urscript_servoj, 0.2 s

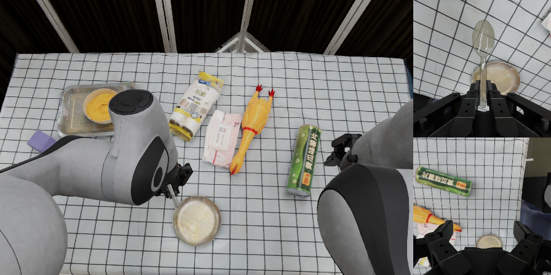R joints 0 -40 1 -153 1 112 46, 332 -240 317, -1 1 -100, -100 0 1, 85. L joints -1 -1 -21 -149 -16 135 -79, 351 77 124, -24 -11 -96, 42 -91 0, 9. Camera 217 -5 835, 37 0 -93, 3 -100 1
servoj([0.0003, -0.6926, 0.0148, -2.6640, 0.0191, 1.9607, 0.7945]) # right
rq_move(0) # right
servoj([-0.0116, -0.0232, -0.3652, -2.5936, -0.2876, 2.3632, -1.3720]) # left
rq_move(228) # left

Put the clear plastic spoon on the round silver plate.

servoj([-0.0620, -0.0560, -0.4150, -2.6726, -0.3160, 2.4610, -1.4431]) # left
rq_move(255) # left
